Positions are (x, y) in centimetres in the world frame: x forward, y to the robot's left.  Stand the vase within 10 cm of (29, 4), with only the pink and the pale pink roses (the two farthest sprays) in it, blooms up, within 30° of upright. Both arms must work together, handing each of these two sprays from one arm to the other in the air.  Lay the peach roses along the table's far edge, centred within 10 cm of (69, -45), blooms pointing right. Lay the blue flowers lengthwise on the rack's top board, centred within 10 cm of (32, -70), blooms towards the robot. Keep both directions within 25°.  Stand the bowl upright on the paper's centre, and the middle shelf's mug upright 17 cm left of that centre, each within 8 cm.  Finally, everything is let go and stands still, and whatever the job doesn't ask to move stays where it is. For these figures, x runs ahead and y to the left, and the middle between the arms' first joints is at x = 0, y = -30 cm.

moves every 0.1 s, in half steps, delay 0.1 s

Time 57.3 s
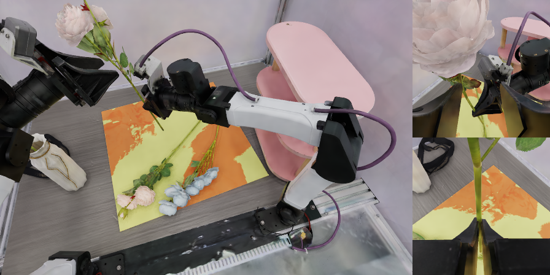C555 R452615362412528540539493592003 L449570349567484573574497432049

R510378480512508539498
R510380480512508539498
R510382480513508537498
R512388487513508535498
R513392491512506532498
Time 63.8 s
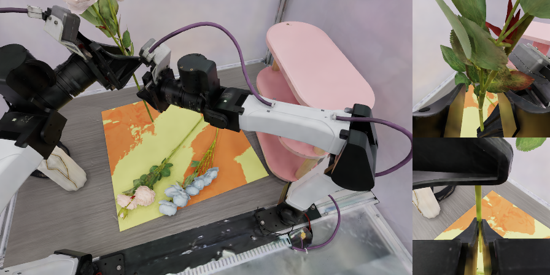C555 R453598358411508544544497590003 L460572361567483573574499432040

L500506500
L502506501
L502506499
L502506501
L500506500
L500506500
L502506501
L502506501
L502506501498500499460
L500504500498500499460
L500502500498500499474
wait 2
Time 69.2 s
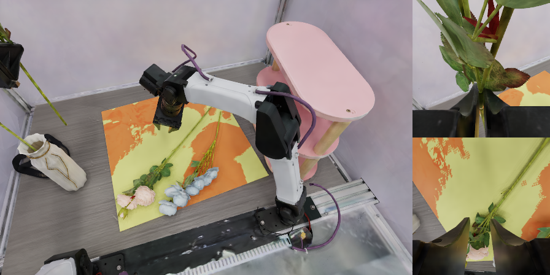C555 R463650368476590537595530489028 L408558349507488599599516495002

R544578477449542474500 L435500472497470503498
R542572476451540474500 L445500473498474501498
R543556472459532476500 L458500478498480501498
R543548472462528479500 L468498481500484500498
R541538472466526480500 L476498483500488500498
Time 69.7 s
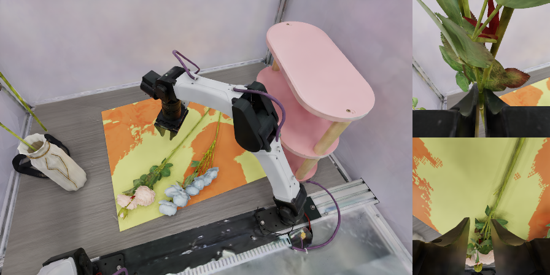C555 R464662368489597519591518464028 L399559346493490599598519508002

R538536475470524481500 L478496483500488500498
R537536477472522480500 L479498484501490498498
R538532475474516480500 L481498486501490498498
R538530475474516480500 L483498487501492498498
R538528475474516480500 L489498489501492498498
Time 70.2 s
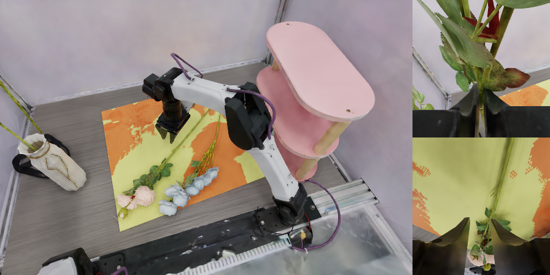C555 R465667368492599510587511453028 L396559345490490599597519511002

R539530478474516480500 L489498489501494498498
R540526476478514482500 L491498489501494498498
R540520476482510483500 L492498490
R538512475484508483500 L492498490
R538512475486506484500 L493498494
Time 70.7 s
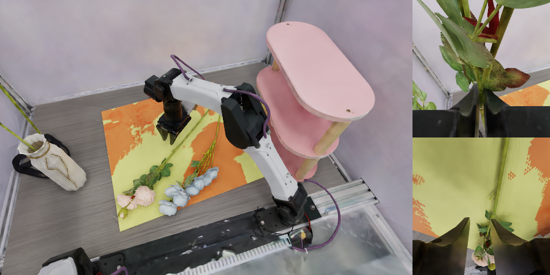C555 R465669368494600505585508448028 L396559345489490599597519513002

R538512475486504484500 L494500498
R537512477486504484500
R535512478488504484500
R530510481489502487500
R523510485492502490500
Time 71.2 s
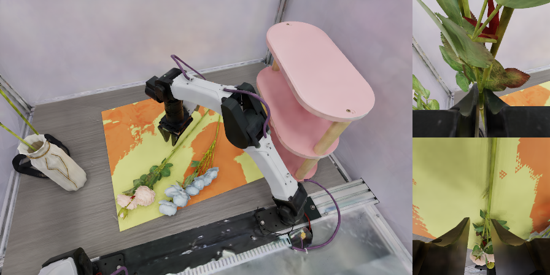C555 R468669366498600502584503446028 L395558344487490599597519515002

R513508489494500492500
R508506494
R503506497
hold
R495494503
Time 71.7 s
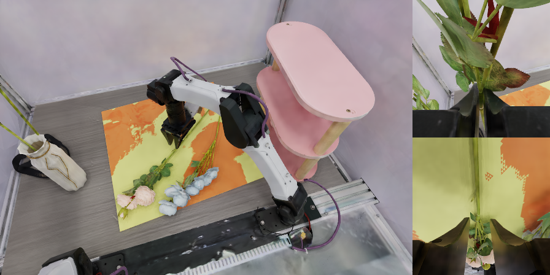C555 R470671364503600498584496445028 L395559344487490599597519515003

R495494503
R495494503
R495494503
R495494503
R495494503
R495494503
R495494503
R497496503
R498496501
hold
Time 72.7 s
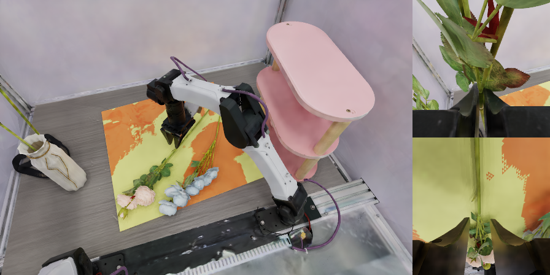C555 R470671364503600498584497445028 L395558344487490599597519515003

hold
R498520501 L499518498497500503498
R498542501 L495536496496500507498
R498560501 L491556495493500511498
R503570497 L488574497491500512498
R500562500 L490580499492502512498
R500556500 L489584501496504514498
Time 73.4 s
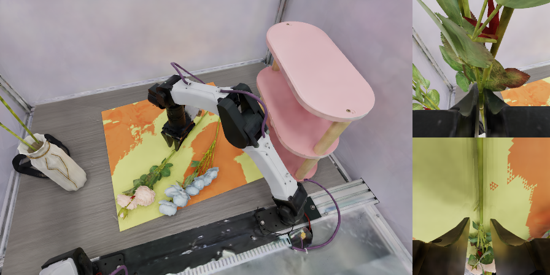C555 R469677365501600499584498445028 L393566342485493599597520516003

R502544499 L490588499499504510498
R505538495 L490588499502506509498
R508532492 L498556501504506509498
R510530492495498495500 L496556501506506508498
R513530491495498495500 L496560501509506507498
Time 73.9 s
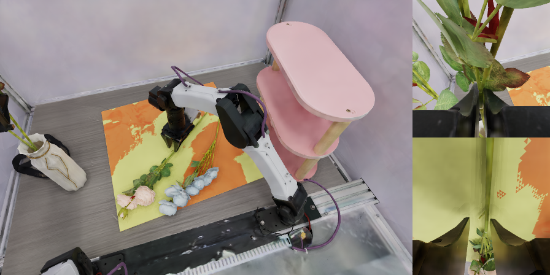C555 R468679366499600501584501445028 L389582341484496599596521517003

R513530489495498495500 L492570498507506504498
R513526491495498495500 L490580497506506502498
R507516496 L492576498509508498498
R502506499 L494572498509508498498
R502506499 L496572499507508498498
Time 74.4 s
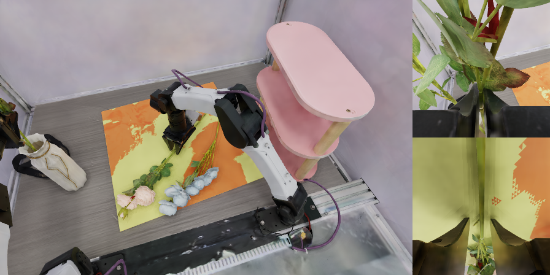C555 R469682365501600499584499445028 L385597339483494598596520518003

R502506499 L500560500508508500498
R502506499 L502556499508508500498
R502504499 L507538498506508502498
R502504499 L509530498506506502498
R502504499 L509528498506506502498
